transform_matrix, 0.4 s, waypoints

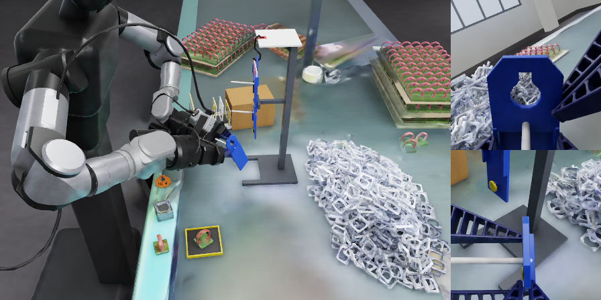R 405 -128 226, 65 64 -41, 74 -67 12, 7. L 423 -101 207, 76 -65 4, -60 -72 -35, 44. Camera 384 -1032 962, 1 78 -63, 100 -2 -1
right matrix: 0.198 0.735 0.648 0.405 0.377 -0.668 0.642 -0.128 0.905 0.117 -0.409 0.226; gripper: 0.007
left matrix: -0.260 -0.598 0.758 0.423 -0.244 -0.719 -0.651 -0.101 0.934 -0.354 0.041 0.207; gripper: 0.044

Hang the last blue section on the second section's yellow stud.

right matrix: 0.199 0.734 0.650 0.405 0.373 -0.670 0.642 -0.128 0.906 0.115 -0.407 0.226; gripper: 0.019
left matrix: -0.260 -0.598 0.758 0.423 -0.244 -0.719 -0.651 -0.100 0.934 -0.354 0.041 0.207; gripper: 0.031
